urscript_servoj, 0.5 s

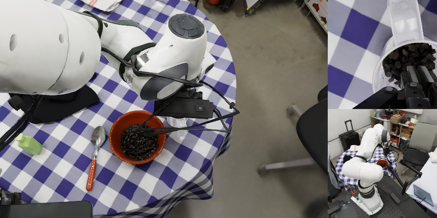R joints -47 61 -5 -81 6 142 -46, 442 -546 81, 0 1 -100, 13 99 0, 7. Camera 81 -487 822, 44 -2 -90, -6 -100 0
servoj([-0.8221, 1.0617, -0.0848, -1.4185, 0.1128, 2.4770, -0.8094])
rq_move(236)

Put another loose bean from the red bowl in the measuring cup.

servoj([-0.8254, 1.1022, -0.0809, -1.3874, 0.1131, 2.4894, -0.8096])
rq_move(255)
